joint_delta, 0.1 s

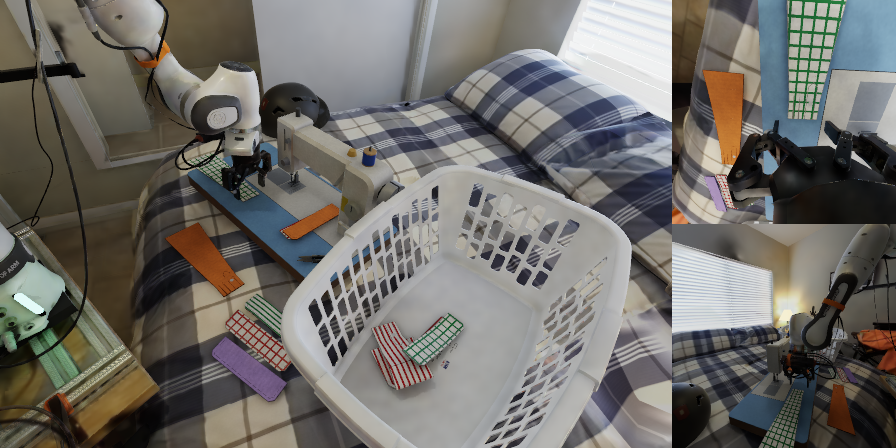R joints -7 30 3 -126 1 153 87, 531 -34 96, -5 4 -100, 100 -2 -5, 78. Camera 91 -713 732, 55 45 -70, 65 -76 2

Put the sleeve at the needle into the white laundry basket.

R513517494515501496526499
